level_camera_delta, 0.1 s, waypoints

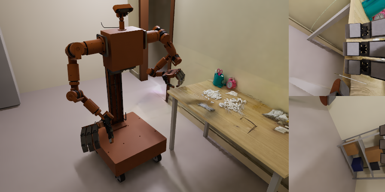R -257 970 1149, 46 80 -39, 70 -6 71, 114, tips -129 -30 147, -226 -162 111, -205 -196 107, -176 -221 95. L 319 982 2034, 22 97 -6, 97 -21 13, 23, tips -134 66 123, -120 93 121, -96 118 121, -72 142 109. Base. Camera 987, 0 47 88, 100 0 0

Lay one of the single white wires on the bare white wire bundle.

R500500500500500499500t500500500i501500500m501500501 L503506500500500501499t500500500m500500500r501499500 B500500500
